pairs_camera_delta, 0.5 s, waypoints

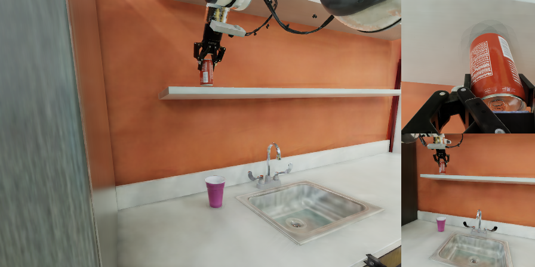R 22 -271 818, -18 86 47, -85 10 -51, 58. Camera 438, -3 -99 -14

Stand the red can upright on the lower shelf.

position x=-1 y=+13 z=+4 rotation rx=+0.3 ry=-0.1 rz=+0.1 grip=-40
